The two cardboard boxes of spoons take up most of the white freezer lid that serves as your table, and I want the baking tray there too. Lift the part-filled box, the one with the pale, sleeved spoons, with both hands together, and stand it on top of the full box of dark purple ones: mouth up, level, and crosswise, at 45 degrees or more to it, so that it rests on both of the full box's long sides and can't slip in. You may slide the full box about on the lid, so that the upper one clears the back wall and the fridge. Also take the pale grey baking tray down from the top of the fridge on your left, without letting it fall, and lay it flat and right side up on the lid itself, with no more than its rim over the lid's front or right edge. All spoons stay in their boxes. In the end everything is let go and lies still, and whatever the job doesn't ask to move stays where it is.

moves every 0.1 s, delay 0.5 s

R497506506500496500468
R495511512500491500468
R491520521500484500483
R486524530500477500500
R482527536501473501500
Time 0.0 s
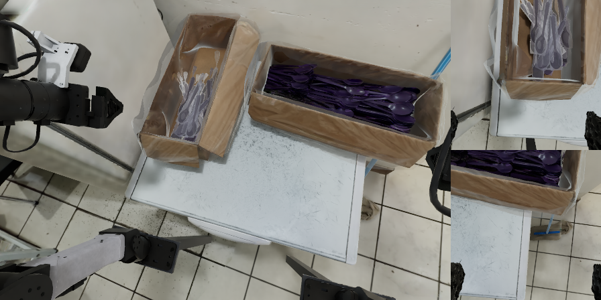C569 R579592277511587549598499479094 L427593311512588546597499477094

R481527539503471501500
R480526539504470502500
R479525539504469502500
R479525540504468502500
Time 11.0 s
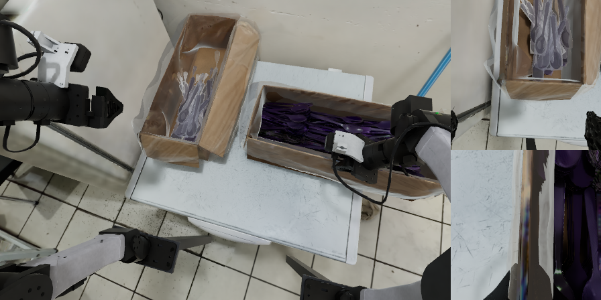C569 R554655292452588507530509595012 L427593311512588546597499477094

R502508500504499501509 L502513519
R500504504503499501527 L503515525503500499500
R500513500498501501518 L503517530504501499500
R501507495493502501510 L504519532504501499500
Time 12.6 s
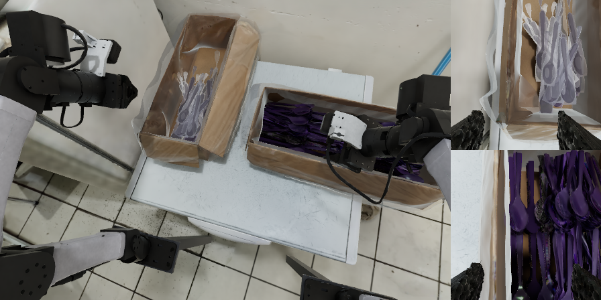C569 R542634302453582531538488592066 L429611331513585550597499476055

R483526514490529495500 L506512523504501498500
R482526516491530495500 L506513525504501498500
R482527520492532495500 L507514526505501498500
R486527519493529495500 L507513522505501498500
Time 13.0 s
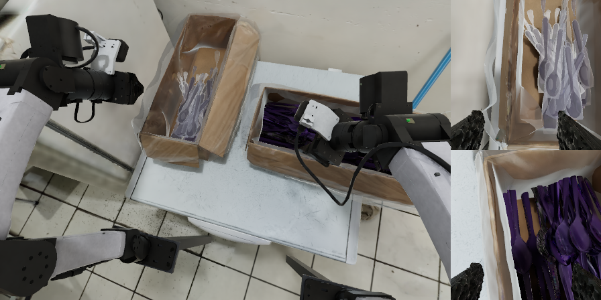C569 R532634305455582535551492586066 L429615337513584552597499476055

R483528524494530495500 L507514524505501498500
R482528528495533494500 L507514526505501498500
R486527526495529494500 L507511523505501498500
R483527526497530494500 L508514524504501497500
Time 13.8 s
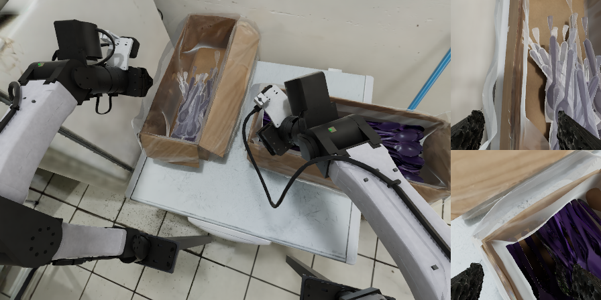C569 R510633314467582547578496562066 L430625349514581557597500476055

R489530522499530493500 L509512523505502497500
R485532520500530493500 L509514524505502497500
R485534520500532493500 L509514525506502497500
R491535517499529492500 L509512522505502497500
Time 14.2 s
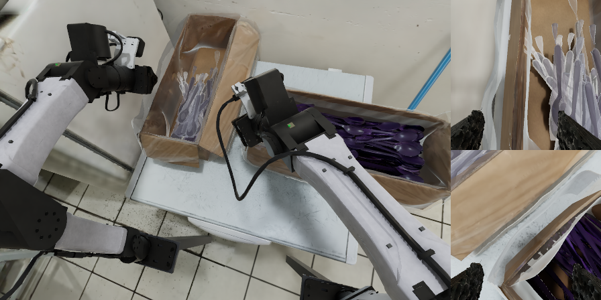C569 R499632320475581554589498545066 L430630355514579559597501476055

R488538514500530492500 L509514523505502497500
R490540513500531492500 L510514524505502497500
R494539512501528491500 L510511522505502497500
R495543509501527491500 L509509520505502497500
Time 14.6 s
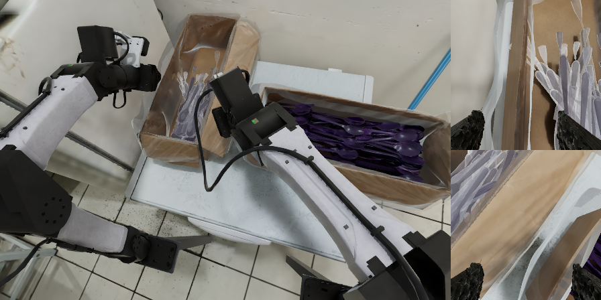C569 R488631326483577561596500526066 L430635362514577562597501476055

R501545506500526490500 L509504518505502497500
R501543508501525490500 L509502517506502496500
R503544505501522489500 L509503516505502496500
R508543502500519488500 L509501513504502497500
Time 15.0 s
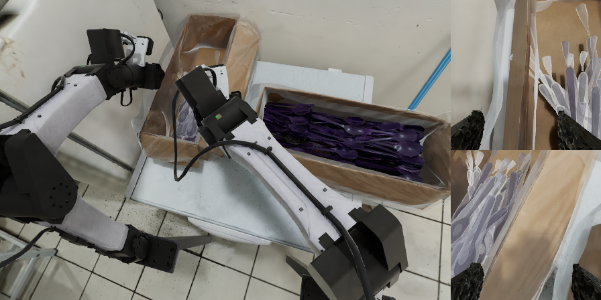C569 R479631331490575565599504511066 L430640366515576564597501476055

R510543501500517487500 L508501511503502497500
R511543501500516487500 L508501511503502497500
R510544501500516487500 L508501511503502497500
R509545500500515487500 L508501511503502497500
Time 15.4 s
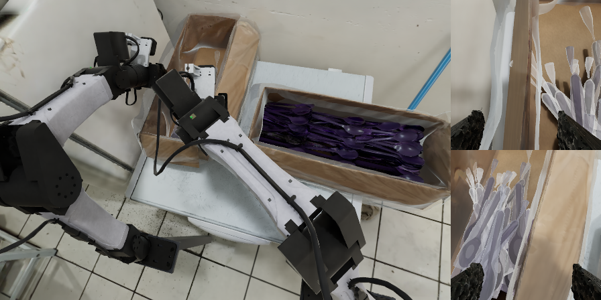C569 R472632334497573569600508496066 L431643370515574566597501476055

R508545500500514487500 L508500511503501497500
R509544499500514487500 L508499511503501497500
R512542499500513487500 L508498510503502497500
R514541498499511486500 L508497509503502498500
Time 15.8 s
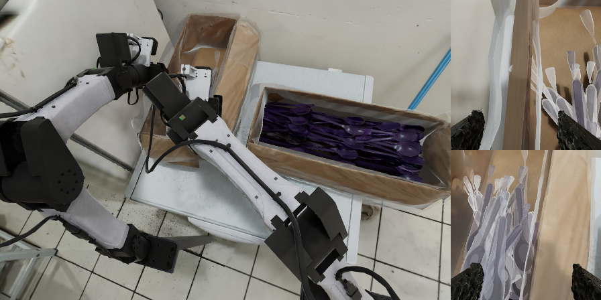C569 R469634335502571570599509487066 L431645372516573567597501476055

R516540497498510486500 L508496508503502498500
R515539498498509486500 L507496508503502498500
R515540498498509486500 L507496508502502498500
R515540498498509486500 L507496507502502498500
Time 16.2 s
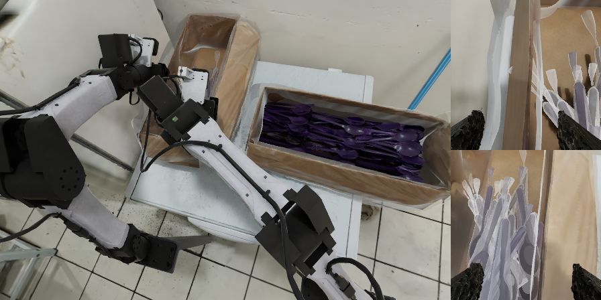C569 R467635336505570571598511483066 L431646372516573567597501476055

R514539498498508486500 L505495506
R513529498500506488500 L503494504
R511514501502505492500 L501495503
R509501503503504495500 L500498501
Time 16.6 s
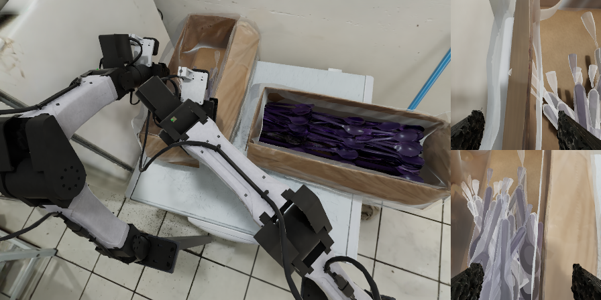C569 R468635336506570571598510481066 L432646373517572567597501475055

R508500502502503496500
R505502501501502497500
R503503501
R501503500
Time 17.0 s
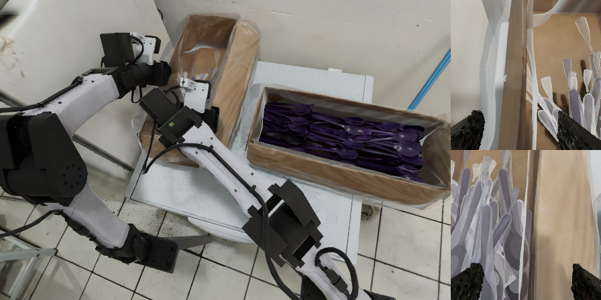C569 R469645335516571568597501477066 L433645375519571568597500474055

R500503500
hold
hold
R499512500 L499510499
